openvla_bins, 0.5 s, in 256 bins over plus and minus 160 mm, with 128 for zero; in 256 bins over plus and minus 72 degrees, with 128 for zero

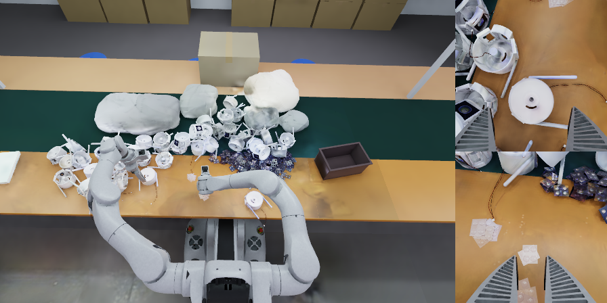R -124 190 1466, -7 12 99, 99 -8 8, 44. L -488 111 1422, 9 43 90, 28 86 -43, 118. Camera 1373, 2 -55 -83

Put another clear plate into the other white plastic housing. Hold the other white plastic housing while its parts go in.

127 129 133 128 128 128 95 126 131 135 128 128 128 255
